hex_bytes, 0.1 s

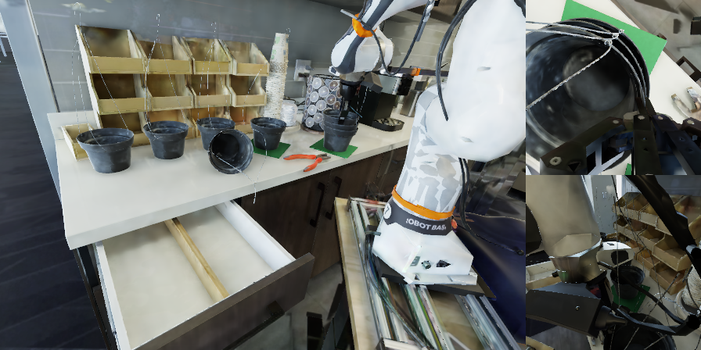R 335 252 988, 8 98 20, -22 21 -95, 2. Camera 396, 4 47 88, 100 -9 0

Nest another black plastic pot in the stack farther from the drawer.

8008008007FE7FE80EFE6
